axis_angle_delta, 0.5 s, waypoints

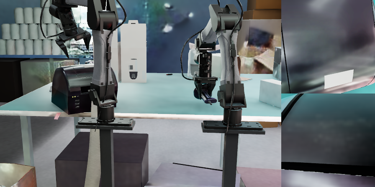R 311 -156 52, -9 0 -100, 16 -99 -1, 37. L 245 406 260, 45 -8 -89, 52 -78 34, 94. Camera -1106 -31 369, 97 11 -21, 12 -99 -1

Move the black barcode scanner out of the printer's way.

right position: 1.0 -14.7 1.7; rotation: 0.09 -0.89 -0.45 4.4; gripper: 2.6
left position: -1.1 7.1 -2.0; rotation: -0.55 -0.03 0.84 20.8
